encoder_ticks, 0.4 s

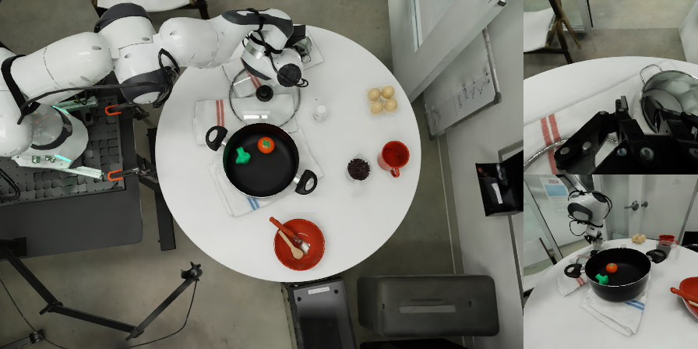R joints 7 68 7 -74 54 141 63, 705 266 67, 8 65 -75, 99 -13 -1, 26. Camera 536 -423 1444, 3 19 -98, 99 -13 0
2132,2820,2128,1202,2667,3652,2768,26

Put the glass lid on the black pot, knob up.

2140,2700,2100,1093,2652,3652,2797,66
